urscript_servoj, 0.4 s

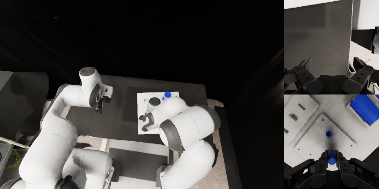R joints 35 10 -7 -155 5 164 18, 360 -71 45, -1 0 -100, -64 -77 1, 15. L joints 0 -40 0 -153 0 112 45, 326 250 316, -2 -1 -100, -100 0 2, 85. Camera -81 -23 1156, 53 4 -85, 10 -100 2
servoj([0.6046, 0.1730, -0.1254, -2.6994, 0.0813, 2.8612, 0.3087]) # right
rq_move(211) # right
servoj([0.0060, -0.7056, 0.0038, -2.6778, -0.0071, 1.9543, 0.7898]) # left
rq_move(0) # left

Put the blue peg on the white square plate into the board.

servoj([0.6094, 0.1828, -0.1265, -2.7133, 0.0676, 2.9022, 0.2765]) # right
rq_move(255) # right
